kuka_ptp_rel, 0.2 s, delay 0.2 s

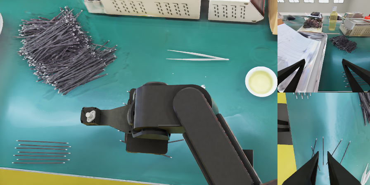R joints -48 16 56 -58 -35 60 66, 472 -81 21, -2 20 -98, 100 4 -1, 23. L joints -5 -5 1 105 6 1 -32, 438 228 94, 93 -1 -38, -1 -100 0, 99. Camera 346 -166 813, 24 12 -96, 10 -99 -10

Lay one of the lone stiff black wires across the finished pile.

R: PTP_REL {A1 0.15, A2 -0.21, A3 0.13, A4 0.48, A5 0.87, A6 -0.04, A7 -0.85}
R: GRIP(24.1)
